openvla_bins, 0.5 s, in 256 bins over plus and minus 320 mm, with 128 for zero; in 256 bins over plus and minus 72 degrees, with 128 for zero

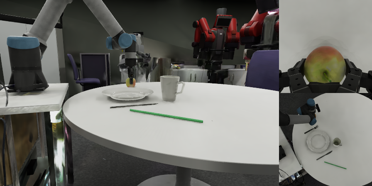R -59 -77 1150, 0 98 19, 15 19 -97, 63. Camera 180, 0 -98 -19

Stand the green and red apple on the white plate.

128 121 126 127 128 128 68
